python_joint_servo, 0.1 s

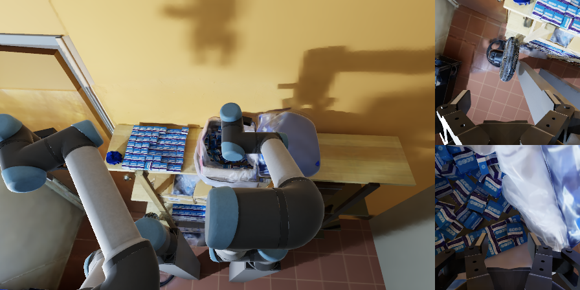R joints -178 -92 129 -130 -100 22, 401 -103 163, 5 -18 -98, -34 -93 15, 48. L joints -143 -117 116 -90 -91 18, 163 498 355, 2 0 -100, 33 -95 0, 85. Camera -151 -36 1126, 51 3 -86, 5 -100 0
right.servo_j([-3.099, -1.613, 2.259, -2.261, -1.752, 0.377])
right.gripper.move(0.048)
left.servo_j([-2.501, -2.046, 2.021, -1.569, -1.580, 0.313])
left.gripper.move(0.085)

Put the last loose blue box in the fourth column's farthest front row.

right.servo_j([-3.109, -1.587, 2.312, -2.336, -1.751, 0.367])
